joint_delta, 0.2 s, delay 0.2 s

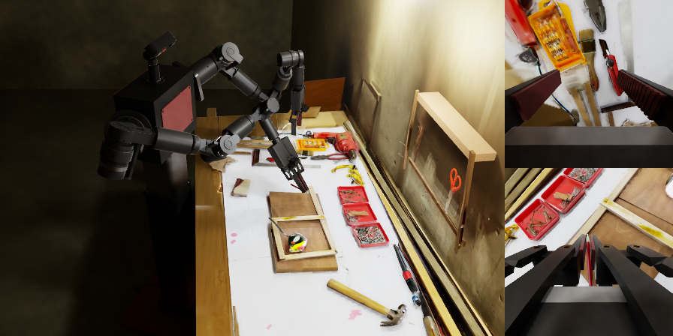R joints -13 113 54 -43 1 94 94, 518 83 85, 60 -16 -79, -41 -90 -13, 7. L joints 50 71 -96 -114 -49 143 -50, 376 464 120, 2 -2 -100, 1 -100 2, 86. Camera 862 -1473 1265, -28 78 -56, 94 34 0

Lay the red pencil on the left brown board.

R444473456447506467493497
